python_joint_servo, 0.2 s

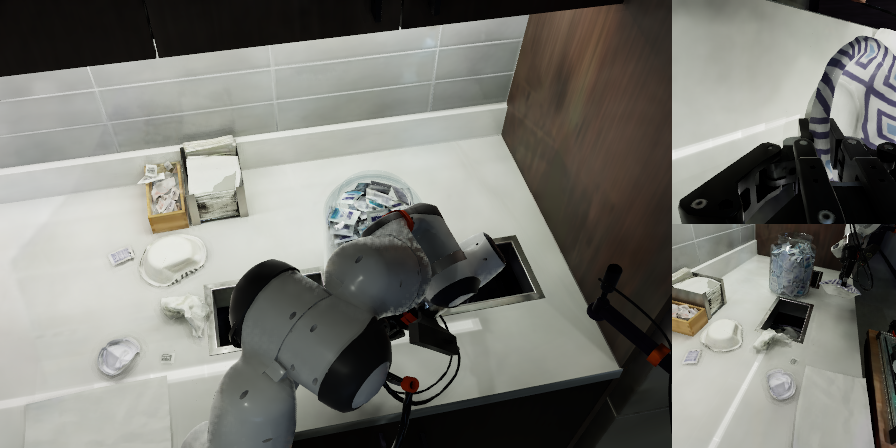R joints -63 12 14 -124 23 94 -69, 325 -218 120, -8 73 -68, -13 67 73, 15. Camera -359 -95 1322, 63 -8 -77, -13 -99 0
arm.servo_j([-1.101, 0.204, 0.237, -2.157, 0.403, 1.639, -1.212])
arm.gripper.move(0.015)

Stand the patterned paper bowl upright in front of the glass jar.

arm.servo_j([-1.104, 0.376, 0.211, -1.966, 0.321, 1.569, -1.222])
